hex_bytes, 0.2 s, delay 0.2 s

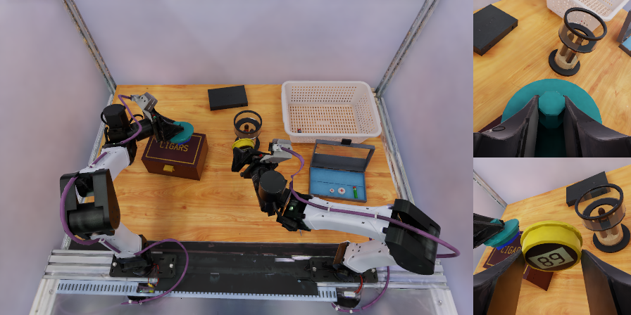R 16 721 445, -22 2 97, 86 48 19, 58. L -202 779 578, 83 14 54, 56 -26 -79, 24. Camera 976, -1 86 50, 100 2 0

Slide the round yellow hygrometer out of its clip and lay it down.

800800800800800800CC27678397E0824816863FFF
